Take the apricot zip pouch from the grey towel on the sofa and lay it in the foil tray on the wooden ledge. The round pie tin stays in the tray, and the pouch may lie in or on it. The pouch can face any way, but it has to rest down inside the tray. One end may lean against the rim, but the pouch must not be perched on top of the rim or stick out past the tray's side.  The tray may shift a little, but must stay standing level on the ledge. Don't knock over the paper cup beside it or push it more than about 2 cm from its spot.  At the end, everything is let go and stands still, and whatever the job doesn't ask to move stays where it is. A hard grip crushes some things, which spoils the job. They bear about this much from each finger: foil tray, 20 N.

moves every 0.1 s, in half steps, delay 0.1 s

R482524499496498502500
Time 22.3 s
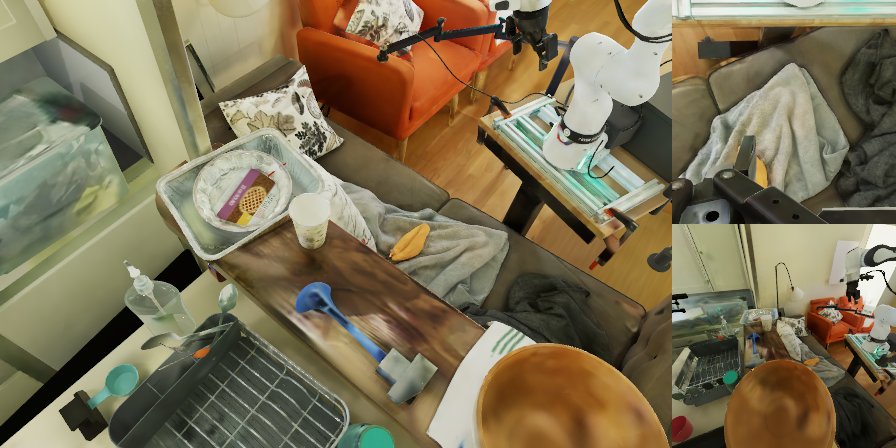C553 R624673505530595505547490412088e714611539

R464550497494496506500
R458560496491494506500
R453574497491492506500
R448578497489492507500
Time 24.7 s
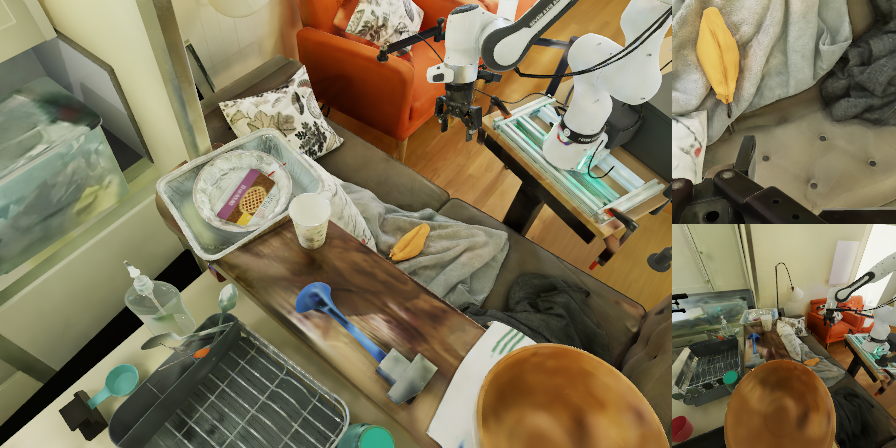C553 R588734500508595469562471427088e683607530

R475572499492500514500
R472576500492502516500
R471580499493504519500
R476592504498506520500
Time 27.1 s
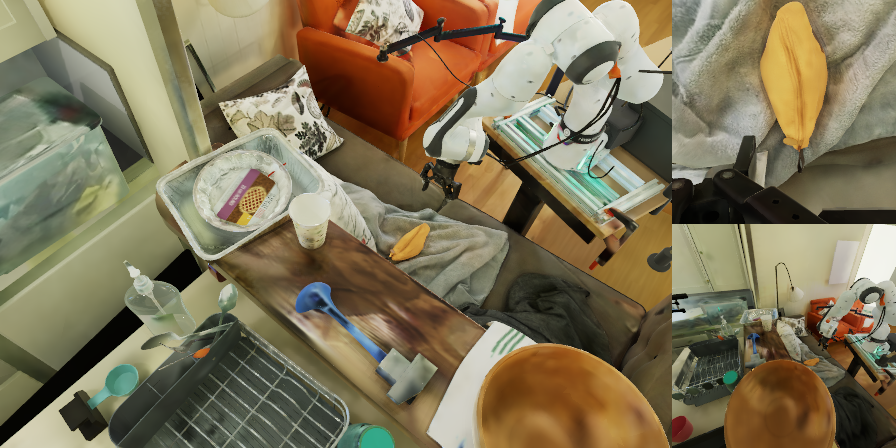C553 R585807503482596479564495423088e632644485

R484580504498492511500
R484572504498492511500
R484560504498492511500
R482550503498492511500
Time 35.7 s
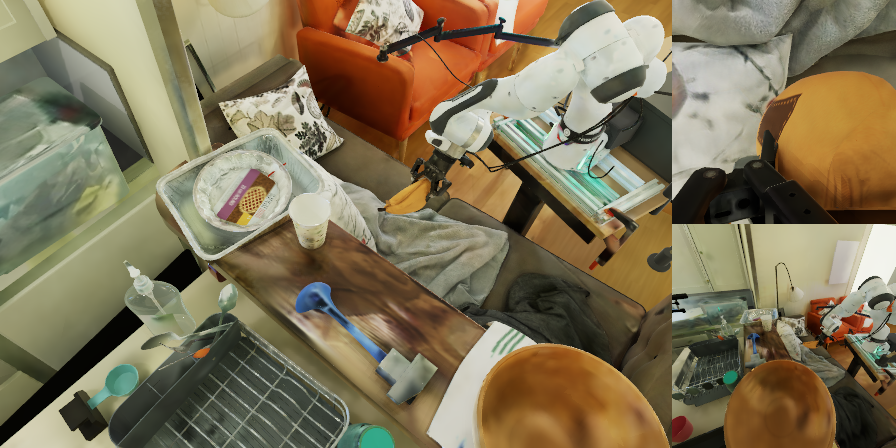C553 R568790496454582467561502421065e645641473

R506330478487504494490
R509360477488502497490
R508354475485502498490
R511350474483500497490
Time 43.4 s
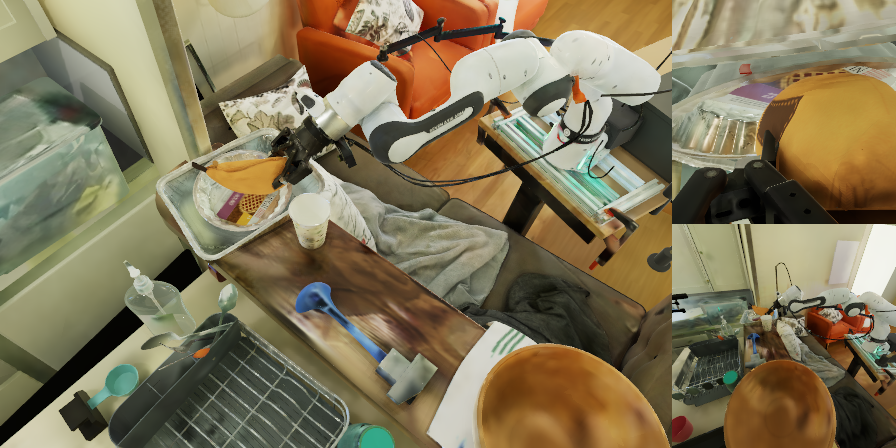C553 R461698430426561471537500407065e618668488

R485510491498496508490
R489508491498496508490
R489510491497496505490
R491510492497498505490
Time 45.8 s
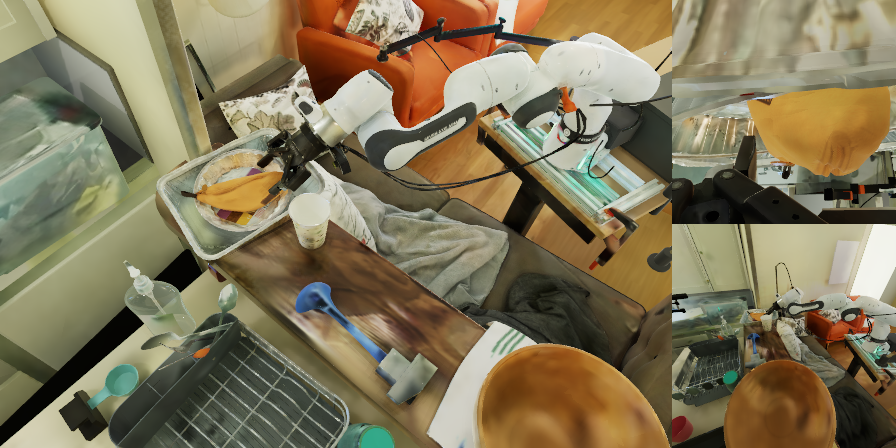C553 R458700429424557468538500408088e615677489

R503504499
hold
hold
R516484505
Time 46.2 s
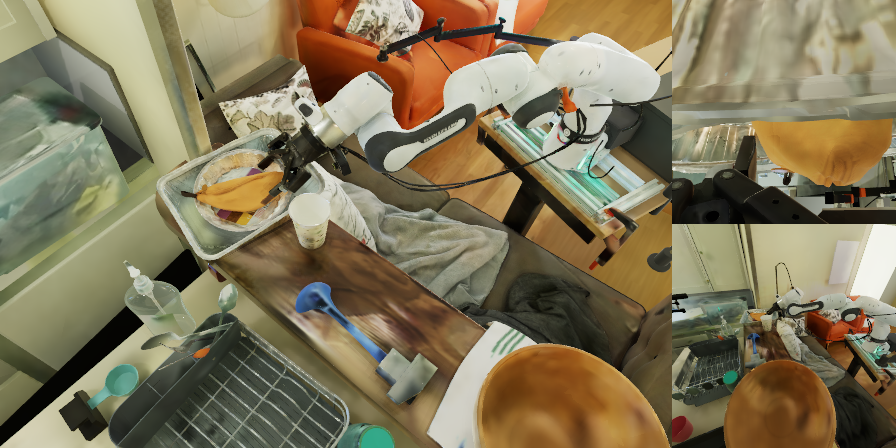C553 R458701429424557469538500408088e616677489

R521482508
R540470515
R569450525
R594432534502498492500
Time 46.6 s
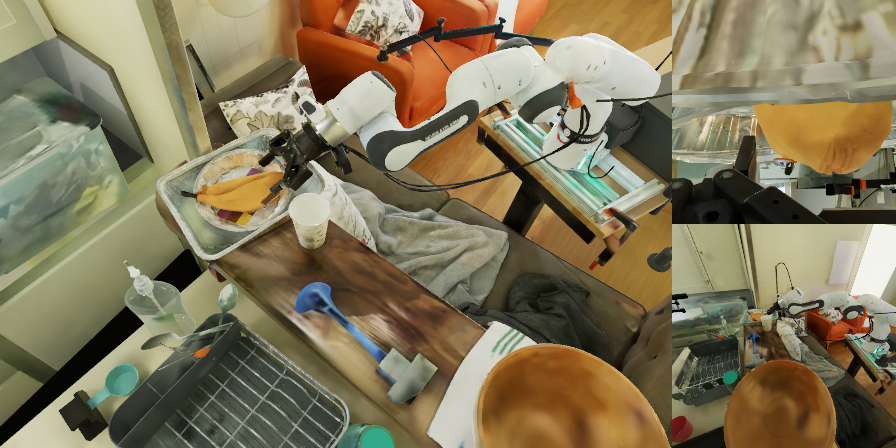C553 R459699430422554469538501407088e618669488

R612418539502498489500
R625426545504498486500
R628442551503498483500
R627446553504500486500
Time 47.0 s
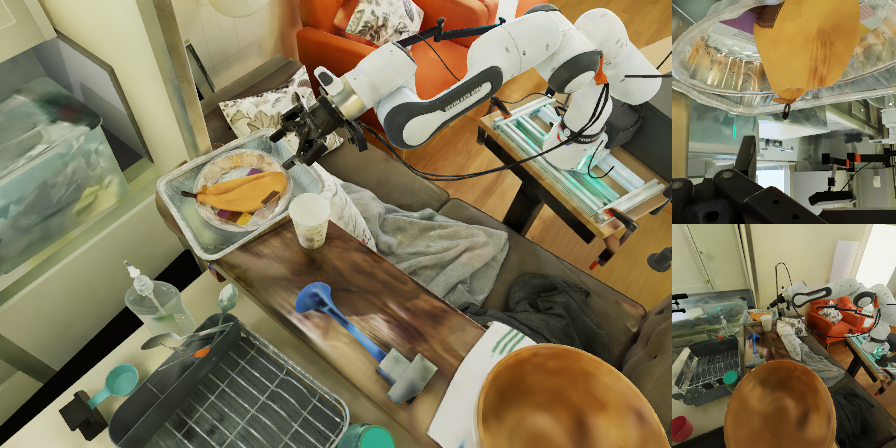C553 R469682433421553468538501408088e627648488

R598462538502500489500
R571476526502500492500
R544494517503498495500
R522504513
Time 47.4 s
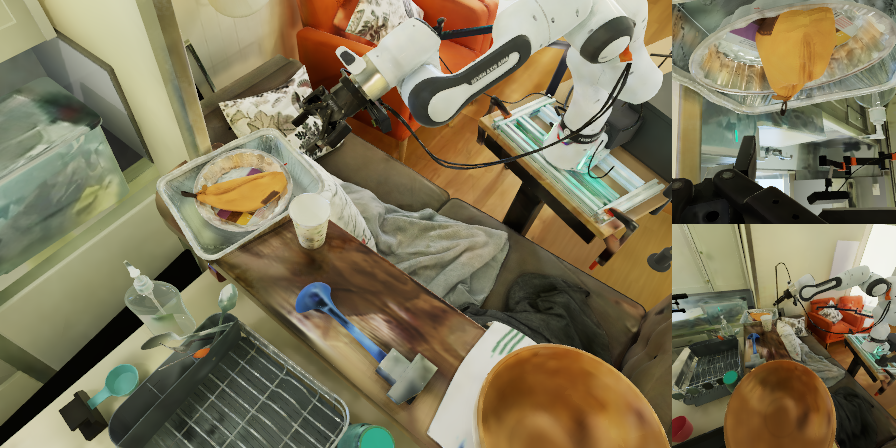C553 R481675437424556468538499408088e638633491

R511504509
R506500506
R504494500
R503490499
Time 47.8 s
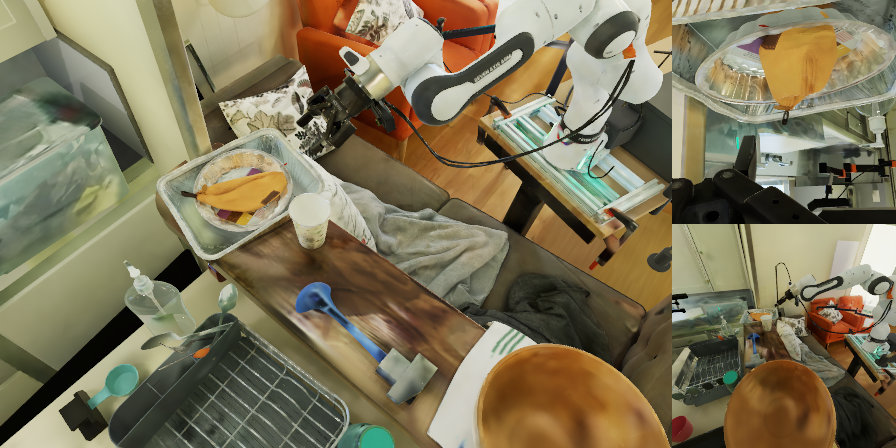C553 R483677439425557468538499408088e639631492

R501492498
R500496500
hold
hold
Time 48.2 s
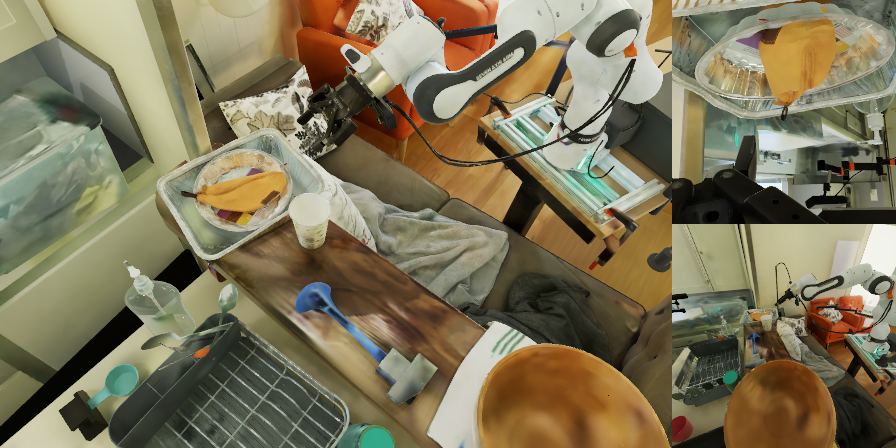C553 R483675439424557468539500408088e640630492

hold
hold
hold
hold
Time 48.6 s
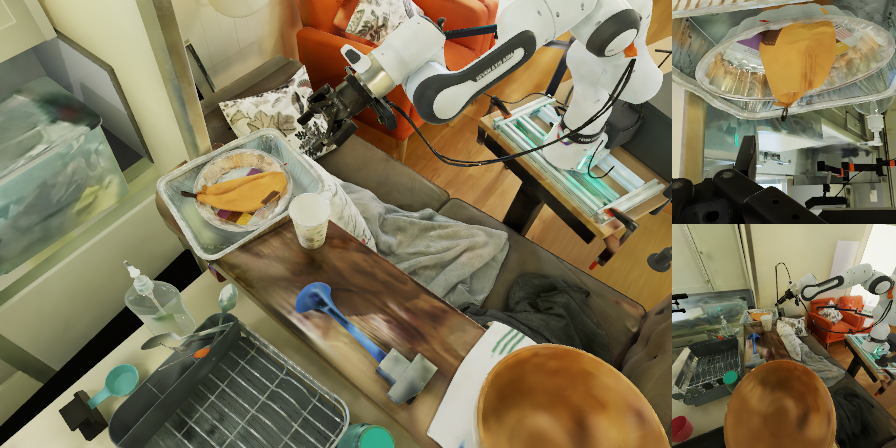C553 R483676439424557468539500408088e640630492

hold
hold
hold
hold
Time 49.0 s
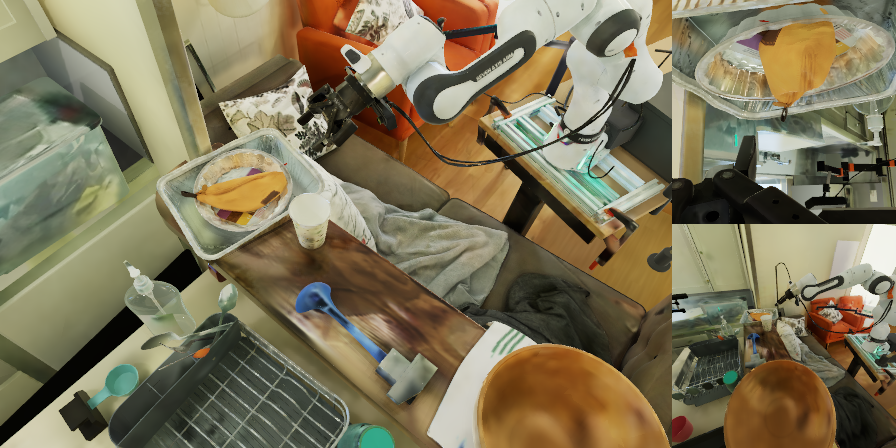C553 R483676439424557468539500408088e640630492

hold
hold
hold
hold
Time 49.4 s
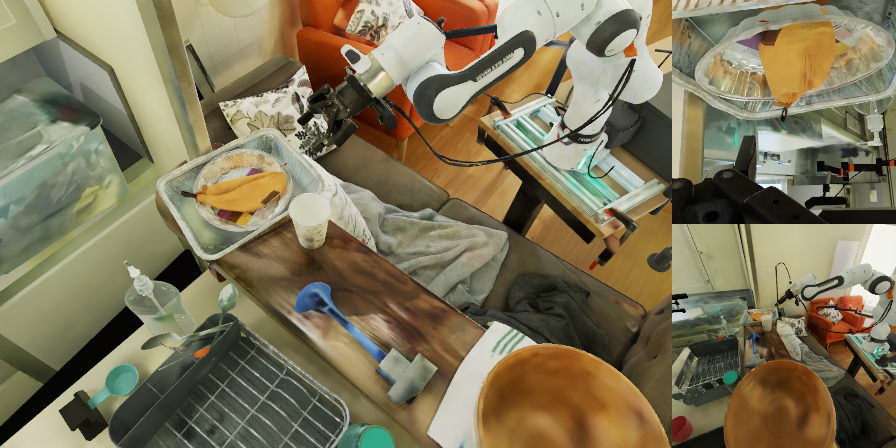C553 R483676439424557468539500408088e640630492

done
